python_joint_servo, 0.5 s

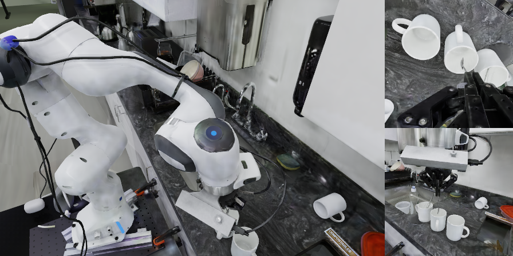R joints -47 -27 -6 -149 18 122 -92, 288 -273 357, 26 17 -95, -49 87 2, 1. Camera 17 -608 949, 36 71 -61, 89 -45 1
arm.servo_j([-0.815, -0.479, -0.103, -2.593, 0.319, 2.123, -1.603])
arm.gripper.move(0.001)

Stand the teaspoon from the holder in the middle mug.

arm.servo_j([-0.786, -0.389, -0.101, -2.691, 0.381, 2.322, -1.673])
arm.gripper.move(0.000)
